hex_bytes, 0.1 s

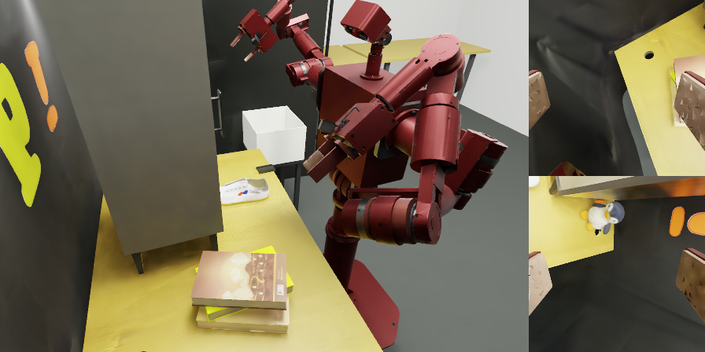R -93 331 1346, -71 65 -27, -61 -76 -24, 74. L 89 322 495, -72 65 -26, 1 38 92, 74. Camera 912, 0 56 83, 100 0 0

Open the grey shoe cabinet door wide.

83F80F8137FF7F88582B17FC7FB8008047FC800000
